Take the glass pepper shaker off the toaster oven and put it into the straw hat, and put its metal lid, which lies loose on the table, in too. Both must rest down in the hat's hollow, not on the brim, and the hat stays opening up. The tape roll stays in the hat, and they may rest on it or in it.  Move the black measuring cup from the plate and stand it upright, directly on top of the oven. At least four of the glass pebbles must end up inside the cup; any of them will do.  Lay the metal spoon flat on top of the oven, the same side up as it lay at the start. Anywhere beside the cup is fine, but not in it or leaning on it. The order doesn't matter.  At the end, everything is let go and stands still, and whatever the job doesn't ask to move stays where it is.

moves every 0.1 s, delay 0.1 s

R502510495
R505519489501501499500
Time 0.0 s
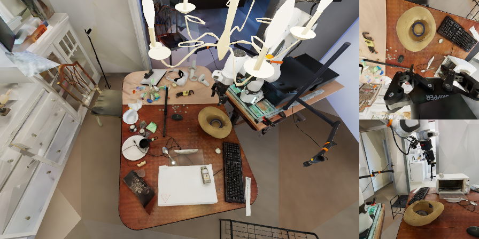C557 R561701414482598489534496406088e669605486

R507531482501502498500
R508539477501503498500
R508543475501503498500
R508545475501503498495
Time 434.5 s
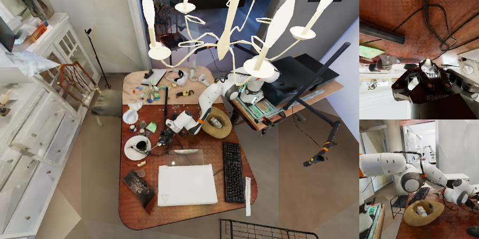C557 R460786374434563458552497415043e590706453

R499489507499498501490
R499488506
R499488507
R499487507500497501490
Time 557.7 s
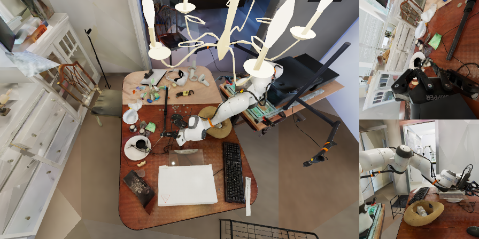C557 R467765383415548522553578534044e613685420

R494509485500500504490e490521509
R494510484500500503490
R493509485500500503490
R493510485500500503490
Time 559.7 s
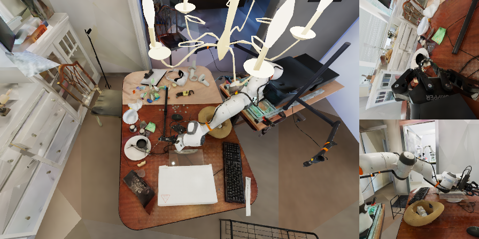C557 R463768376413544523549580533044e607696425

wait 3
R502497500
R502495501
R503492501500500501490
R504491502
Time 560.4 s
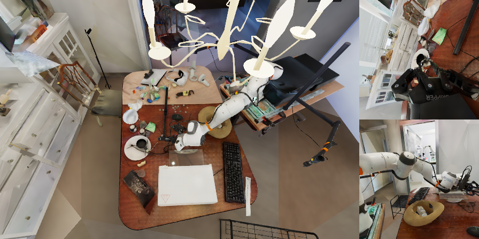C557 R463767376413543523549580534044e607695425

R507489504
R509487506
R512484509
R514483511
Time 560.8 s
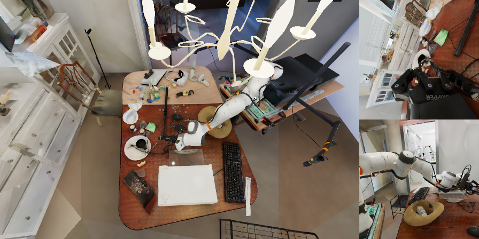C557 R463765376412542523548580536044e609694424

R516482513498501499490
R517483514
R519484515e520461486
R521485515e520462487
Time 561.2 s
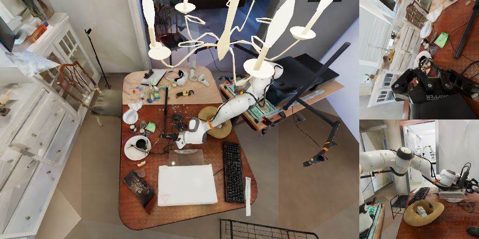C557 R465760378412541523547581536044e613688420

R524486515498501498490
R527487514497501498490
R529488514497501498490
R531488514498501498490
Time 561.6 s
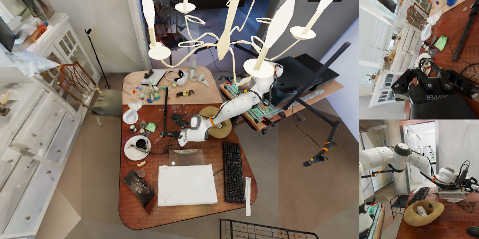C557 R468756381412541523547581535044e617682417

R526493512498501498490
R525493512498501497490
R523494511498500497490
R522494511498500498490
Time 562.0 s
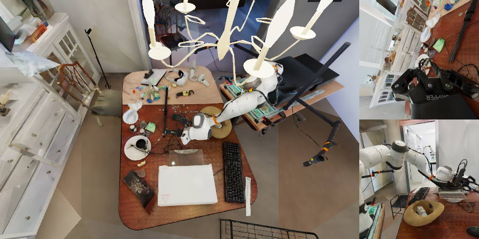C557 R473753383412541524547581535044e622677414

R519495509498500498490
R519496508498500498490
R519497507498500498490
R518497507498500498490
